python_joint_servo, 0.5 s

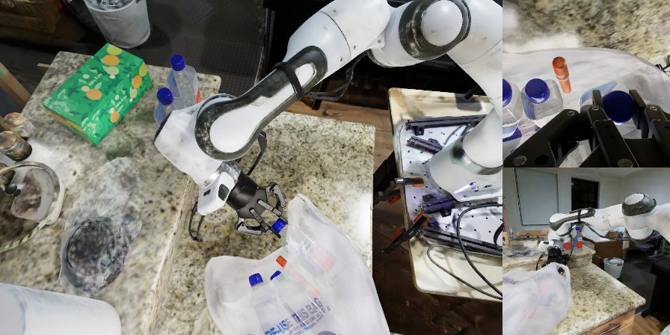R joints -26 66 59 -73 -10 80 -101, 519 241 87, -72 37 -59, -61 -74 28, 31. Camera 582 451 808, 2 -44 -90, -100 -7 1
arm.servo_j([-0.446, 1.154, 1.033, -1.272, -0.176, 1.404, -1.771])
arm.gripper.move(0.031)

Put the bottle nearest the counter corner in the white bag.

arm.servo_j([-0.562, 1.167, 1.029, -1.562, -0.085, 1.631, -1.667])
arm.gripper.move(0.000)
